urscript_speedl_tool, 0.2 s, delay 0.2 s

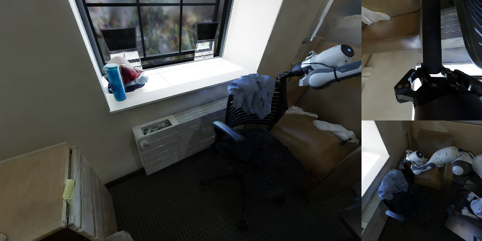R 693 415 936, -19 70 69, -96 2 -28, 53. Camera 488, 1 65 76, 100 -1 0

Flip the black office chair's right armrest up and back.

speedl(in_tool([-0.003, 0.003, 0.010, 0.01, 0.00, 0.02]), a=5)
rq_move(213)
